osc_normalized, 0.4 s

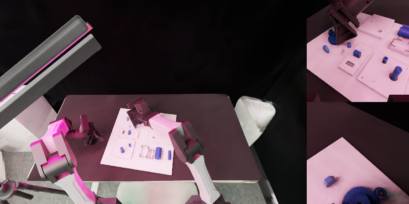R 495 92 30, 63 45 -63, 58 -81 1, 63. L 347 286 76, 33 -82 -48, -93 -38 0, 28. Camera -89 2 882, 65 -1 -76, -3 -100 -1

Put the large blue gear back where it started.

[-0.002, 0.001, 0.001, -0.009, -0.011, -0.009, -0.73, 0.000, 0.000, 0.000, 0.000, 0.000, 0.000, 0.23]
